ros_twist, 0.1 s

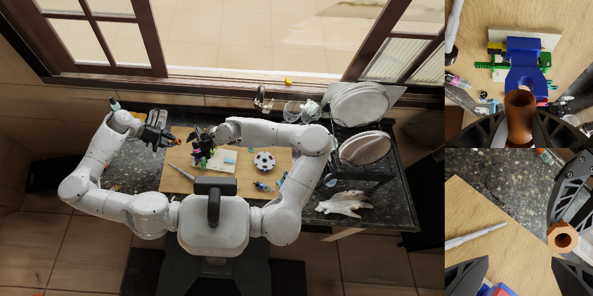R 354 134 197, 4 71 -71, 79 41 45, 54. L 385 215 178, 2 -79 -61, 100 1 2, 24. Camera -178 -25 1209, 47 2 -88, 6 -100 1

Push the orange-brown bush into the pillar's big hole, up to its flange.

right_twist: {linear: {x: 0.013, y: 0.019, z: 0.031}, angular: {x: 0.13, y: 0.35, z: -0.25}}
right_gripper: {position: 0.054}
left_twist: {linear: {x: 0.000, y: 0.000, z: 0.000}, angular: {x: 0.00, y: 0.00, z: 0.00}}
left_gripper: {position: 0.000}
